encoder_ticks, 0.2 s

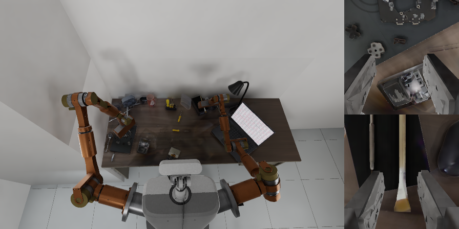R joints 160 -87 -79 -66 3 95 -3, 680 -262 125, 37 6 -93, 17 -98 1, 22. L joints -57 69 84 -116 -142 17 -90, 459 351 137, -2 2 -100, 76 -65 -3, 31. Camera -98 27 1446, 47 -1 -88, -4 -100 -1
3868,1060,1150,1295,2078,3130,2016,22,1396,2830,3007,723,435,2241,1029,31

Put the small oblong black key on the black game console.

done
